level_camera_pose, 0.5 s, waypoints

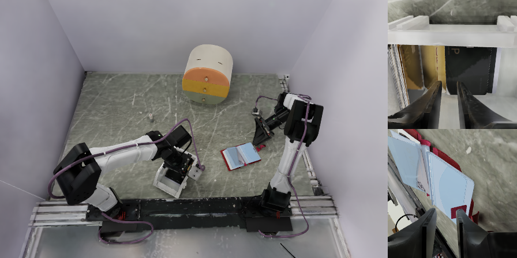R 324 900 474, -74 61 -29, 57 79 22, 23. L -23 867 335, 42 91 -7, -47 15 -87, 15. Camera 938, 4 86 51, 100 -4 0
R581725369426561471557579522023 L494717334542591493453515413015

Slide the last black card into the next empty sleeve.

R581725368426561471557579522024 L498722341544590501454523415000
